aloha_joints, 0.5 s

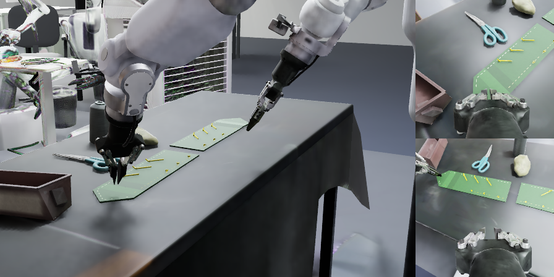R joints 13 57 -66 119 126 -16 66, 419 47 97, 44 29 -85, 42 -90 -9, 21. L joints -29 -26 87 -81 -72 29 20, 569 355 34, 38 -28 -88, -59 -81 0, 7. Camera -113 1164 433, 48 -83 -28, -87 -50 0
[-0.508, -0.449, 1.514, -1.411, -1.256, 0.512, 0.355, 0.08, 0.232, 0.989, -1.159, 2.081, 2.192, -0.271, 1.147, 0.24]

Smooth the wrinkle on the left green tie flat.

[-0.629, -0.156, 1.488, -1.753, -1.252, 0.652, 0.253, 0.50, 0.232, 0.989, -1.159, 2.081, 2.192, -0.271, 1.147, 0.24]
